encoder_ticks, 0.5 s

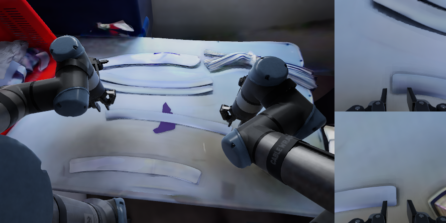R joints -54 -89 -134 -47 90 54, 384 -196 63, 0 0 -100, -32 -95 0, 30. L joints -75 -92 -131 -47 90 0, 421 288 63, -1 -1 -100, 25 -97 0, 30. Camera 68 -1 766, 45 6 -89, 8 -100 -3
1432,1032,521,1513,3072,2666,30,1196,1001,557,1508,3072,2052,30

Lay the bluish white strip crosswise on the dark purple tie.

1442,1243,557,1270,3072,2677,30,1218,1192,595,1281,3072,2075,30
